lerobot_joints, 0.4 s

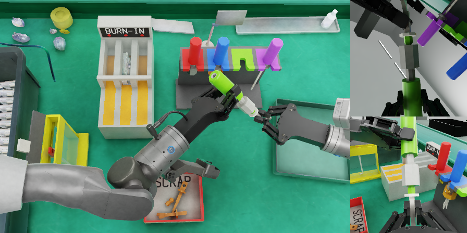R joints 10 67 -42 -91 54 -26 44, 397 -177 239, 39 91 -12, 92 -38 9, 8. L joints -68 34 112 -113 79 45 -18, 423 -100 315, 69 -72 1, 55 51 -66, 26. Camera 155 24 838, 38 -3 -93, -2 -100 2
{"right_j1.pos": 10.1, "right_j2.pos": 67.4, "right_j3.pos": -41.6, "right_j4.pos": -91.4, "right_j5.pos": 53.6, "right_j6.pos": -26.4, "right_j7.pos": 43.6, "right_grip.pos": 10, "left_j1.pos": -68.2, "left_j2.pos": 34.4, "left_j3.pos": 111.8, "left_j4.pos": -113.0, "left_j5.pos": 79.2, "left_j6.pos": 45.3, "left_j7.pos": -18.1, "left_grip.pos": 36}

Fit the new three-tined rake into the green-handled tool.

{"right_j1.pos": 10.0, "right_j2.pos": 67.6, "right_j3.pos": -41.2, "right_j4.pos": -92.8, "right_j5.pos": 53.6, "right_j6.pos": -26.5, "right_j7.pos": 42.8, "right_grip.pos": 0, "left_j1.pos": -68.3, "left_j2.pos": 34.4, "left_j3.pos": 112.4, "left_j4.pos": -113.4, "left_j5.pos": 79.2, "left_j6.pos": 44.2, "left_j7.pos": -18.5, "left_grip.pos": 0}
